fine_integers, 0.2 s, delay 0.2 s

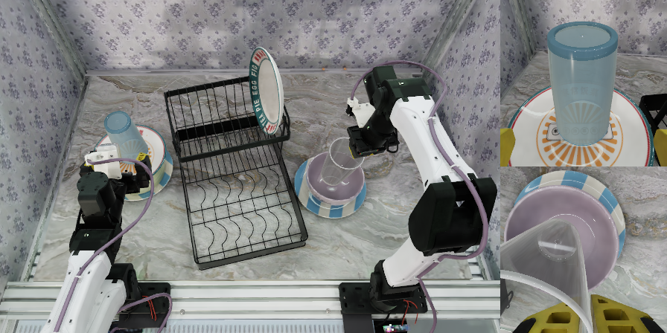R 305 -257 181, 11 9 -99, 25 -97 -6, 4. L 286 322 187, 96 10 -26, 10 -99 1, 92. Camera -186 3 947, 51 1 -86, 0 -100 -1
30522,-25749,18077,-30389,-3875,-1804,380,28564,32237,18743,-24486,-1340,-18767,9189

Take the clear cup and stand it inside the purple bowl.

30125,-25713,17984,-30486,-4004,-1440,0,28591,32326,18622,-24497,-1377,-18713,9290
